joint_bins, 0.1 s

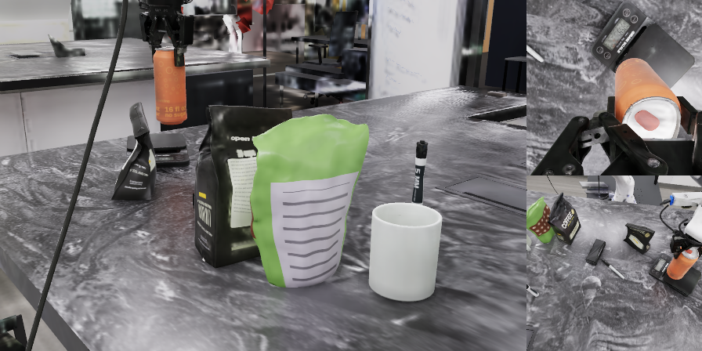R joints 20 10 -5 -88 2 100 11, 599 170 208, 1 2 -100, -4 100 2, 66. Camera -184 -829 354, 70 65 -30, 68 -73 0

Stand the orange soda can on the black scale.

130 129 129 128 128 129 131 74
